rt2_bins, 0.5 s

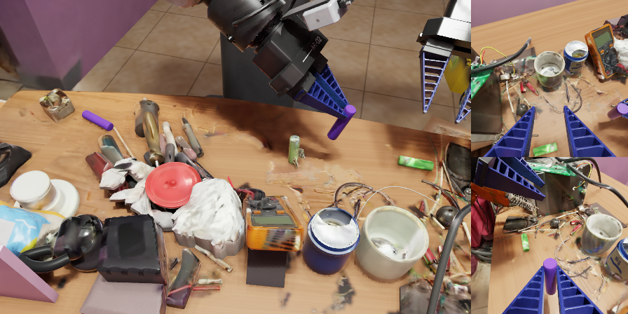R 270 114 130, 34 80 -49, 92 -39 0, 16. L 304 229 170, 74 -29 -61, -36 -93 0, 38. Camera 674 4 501, -63 -8 -78, -11 99 -1

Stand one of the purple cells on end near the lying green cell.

0 127 163 105 159 116 137 255 128 128 128 128 128 128 158
